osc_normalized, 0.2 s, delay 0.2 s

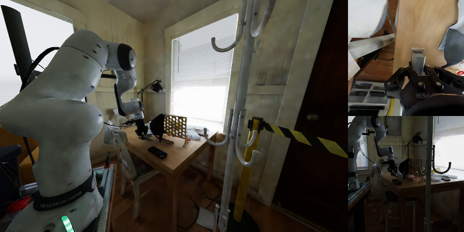R 299 488 55, 16 -22 -96, 79 62 -1, 37. Camera 176 -372 439, 42 88 -22, 90 -43 2

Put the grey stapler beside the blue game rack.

[0.064, -0.219, 0.197, 0.002, -0.002, 0.100, 1.00]
